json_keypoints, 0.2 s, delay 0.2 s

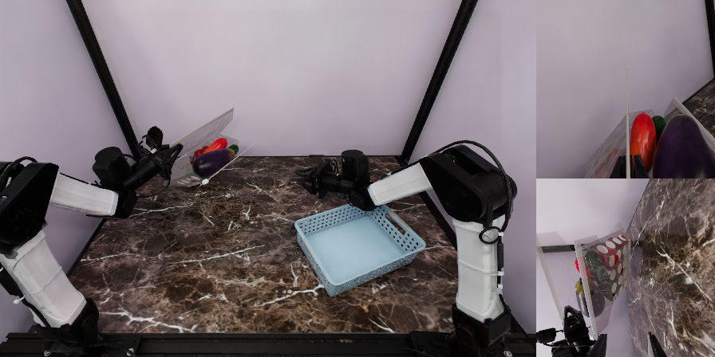R 458 -86 131, 55 80 -23, -14 -19 -97, 29. L 452 277 247, 79 -60 12, -55 -79 -28, 2. Camera -180 8 658, 77 1 -64, 0 -100 -1
{"right": {"points": [391.6, -182.7, 158.7, 461.0, -81.8, 154.8, 454.3, -91.1, 106.9]}, "left": {"points": [357.2, 349.0, 233.3, 446.5, 268.9, 244.4, 458.4, 285.9, 250.5]}}

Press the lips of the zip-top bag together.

{"right": {"points": [391.6, -182.7, 158.8, 461.0, -81.7, 155.3, 454.3, -91.1, 106.6]}, "left": {"points": [382.8, 375.1, 227.6, 472.7, 295.5, 237.1, 484.5, 311.5, 238.8]}}
